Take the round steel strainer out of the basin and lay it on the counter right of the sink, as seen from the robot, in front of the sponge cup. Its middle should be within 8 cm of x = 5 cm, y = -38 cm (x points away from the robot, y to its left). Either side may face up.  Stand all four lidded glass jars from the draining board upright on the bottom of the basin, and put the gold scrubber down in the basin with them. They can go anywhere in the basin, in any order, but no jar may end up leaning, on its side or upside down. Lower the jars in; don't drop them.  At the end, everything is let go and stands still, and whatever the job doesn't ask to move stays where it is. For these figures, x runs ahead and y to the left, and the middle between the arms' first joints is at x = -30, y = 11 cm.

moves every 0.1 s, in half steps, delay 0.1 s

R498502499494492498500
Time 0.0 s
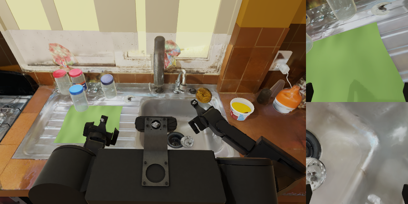C544 R561685409502581558582465545099e621652332 L443673392498538592595529490099e419691282

R498502499489486496500
R503500503486480491500
R509504505483476488500
R508514502478476489500e512450529
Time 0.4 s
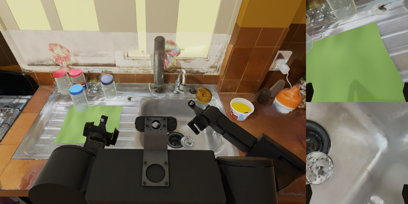C544 R558685407496587550572468562099e622648334 L443673392498538592595529490099e419691282

R505518504478476489500e508450534
R507522504480474485500
R504526501479474487500
R496532499478474489500
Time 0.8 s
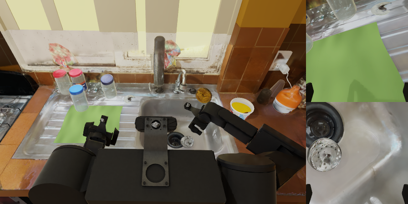C544 R557689406494594534555474580099e622642340 L443673392498538592595529490099e419691282

R491532501478474491500
R479536500478472491495e477472552
R475540498478472491495e472468556
R484538497480474490500
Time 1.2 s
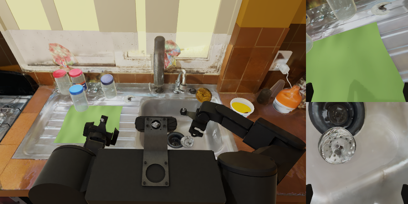C544 R555695403495598518535485592094e619638347 L443673392498538592595529490099e419691282

R484536499483480493500
R484530499485484495500
R491518503490490497500e481476532
R492512506495494496500e484470531
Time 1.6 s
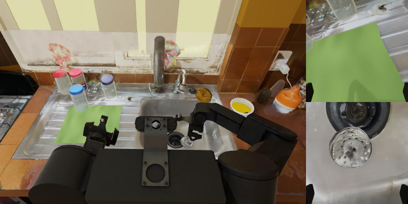C544 R551701402496600507523494597094e615636353 L443673392498538592595529490099e419691282

R499510504495492494500
R494516500492492498500
R487518500492492498500
R487514502492492498500e478482529
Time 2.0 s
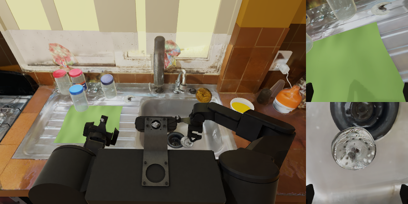C544 R551704401499600503518497598094e613633356 L443673392498538592595529490099e419691282

R489512503494492498500e478476529
R498504508499494496500
R496504505
R495502503
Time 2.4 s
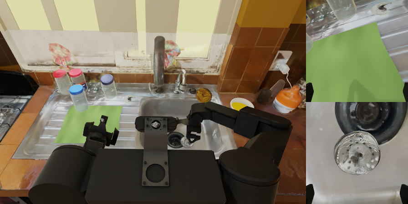C544 R551705401499600501515499599094e611631359 L443673392498538592595529490099e419691282

R494502505
R494502505
R495500503
hold
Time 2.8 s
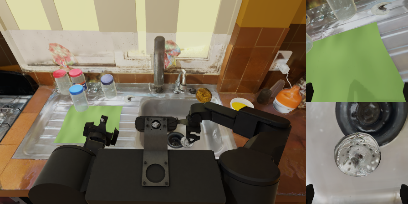C544 R550705401499600501514500599094e610631360 L443673392498538592595529490099e419691282

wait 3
R496524501499494504500
R489546501499488508500
R494566500499488504500
R497576491496490499500
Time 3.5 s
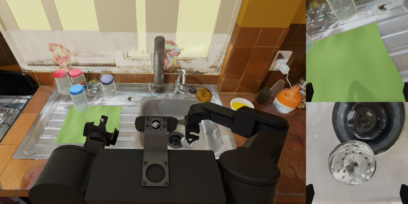C544 R548711404495600503507497600094e608633361 L443673392498538592595529490099e419691282

R499572489495492496500
R499560491496492499500
R500542494
R505530491497498497500
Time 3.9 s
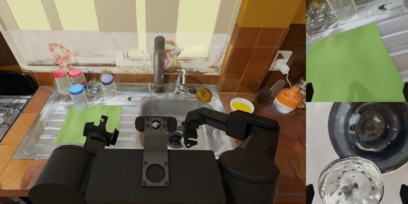C544 R547721403496600502501498600094e604637363 L443673392498538592595529490099e419691282

R503520490
R501516492
R499514491
R501514490
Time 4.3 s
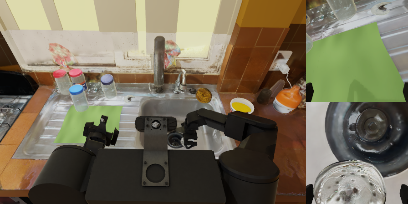C544 R547722404497600502500498600094e603637363 L443673392498538592595529490099e419691282

R501512490498500499461
R501512490498500499461
R501510490498500499475
R499510489498500499483
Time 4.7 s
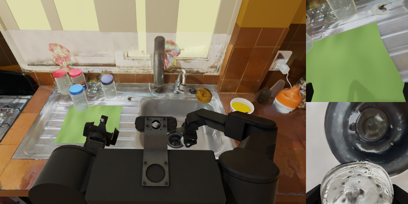C544 R547723403497600502500498600074e603638363 L443673392498538592595529490099e419691282

R499510489498500499483
R499510489497500501483
R499508489
R501506490
R501492490
R503480490
R506456494
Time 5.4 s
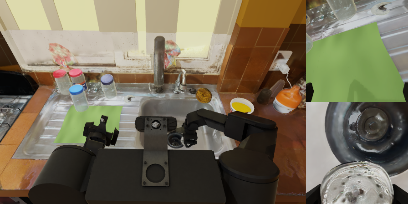C544 R547722402497600500500500600074e604637363 L443673392498538592595529490099e419691282

R506434500
R512446508
R510464514
R504482508
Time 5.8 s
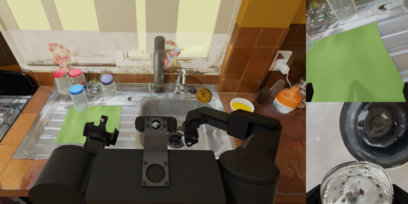C544 R548717401497600499500501600074e605635362 L443673392498538592595529490099e419691282

R502484507
R504484508
R504484508
R506484508
R505488506
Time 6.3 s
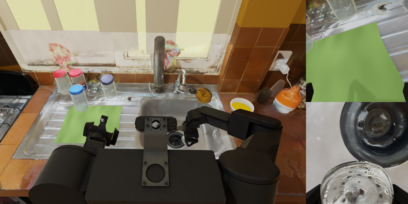C544 R548716401497600500500500600074e606635362 L443673392498538592595529490099e419691282

R501494503
hold
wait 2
R506472500
R511446499
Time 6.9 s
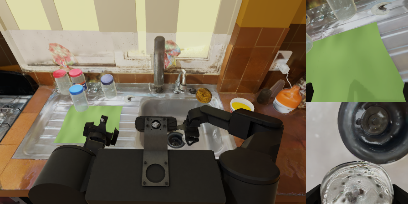C544 R548714401497600499500501600074e608632361 L443673392498538592595529490099e419691282

R522410503503502499490
R527392500
R537388497504502499490
R544390495
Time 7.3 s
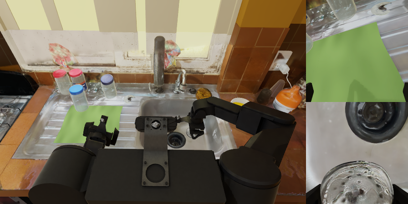C544 R553694401497600499503501600074e614622358 L443673392498538592595529490099e419691282

R559412487502504501490e547422465
R565428487504506501490e545424458
R578456479499506496490
R573476475497506497490
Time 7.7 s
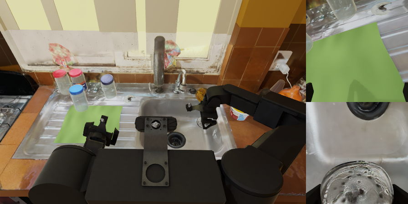C544 R566676399495600502507498600074e622610351 L443673392498538592595529490099e419691282

R543494482
R545496485499504497490e517472474
R552496481501504498490e521468467
R577498476499508496490
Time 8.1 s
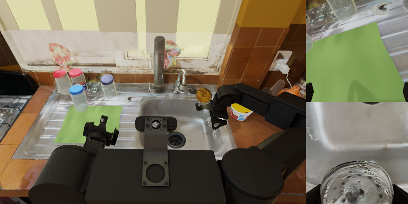C544 R574674396495600501509499600074e628605344 L443673392498538592595529490099e419691282

R581506475497510497490
R574510479497510497490
R577510482499510497490
R583510482499512497490
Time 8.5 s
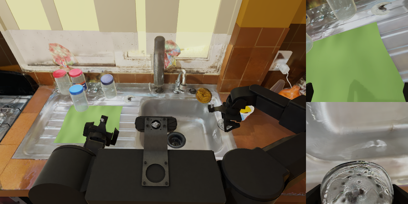C544 R587674391495600501512499599074e633602334 L443673392498538592595529490099e419691282

R585508483499514497490
R581508484499512497490
R581508484499512497490
R583510484499514497490
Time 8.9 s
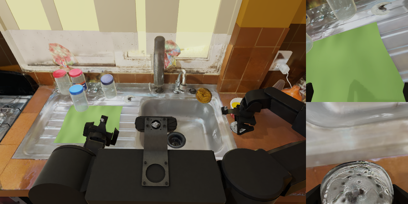C544 R601674388496600501518499598074e636601326 L443673392498538592595529490099e419691282

R583512482498514499490
R554512488498510499490
R549516490497512497490
R545518489499510497490
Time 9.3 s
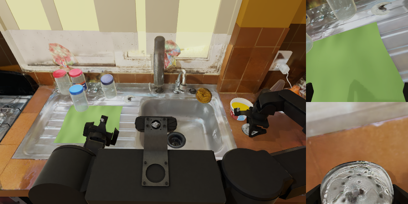C544 R611674386496600502523499597074e638600320 L443673392498538592595529490099e419691282

R553522485497512497490
R540516487496510499490
R523522495498506499490
R513528498
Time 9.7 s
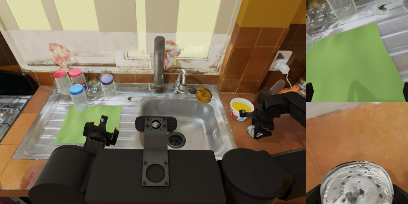C544 R617676384496600503527499596074e639601318 L443673392498538592595529490099e419691282

R513532493
R513528498497504497490
R511524499
R509524499498504499490
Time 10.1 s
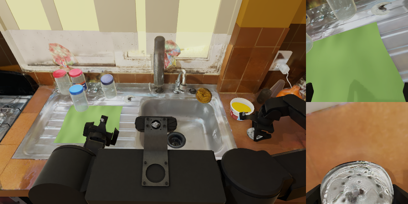C544 R618680383496600502528499596074e639602318 L443673392498538592595529490099e419691282

R509524499
R509524499
R508518501
R507512498
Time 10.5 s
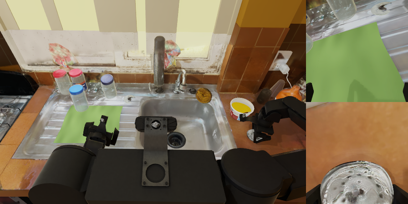C544 R619682383496600502529499596074e639602319 L443673392498538592595529490099e419691282

R506510500
R506510500
R506510500
R506510500
R503510499
R501510498
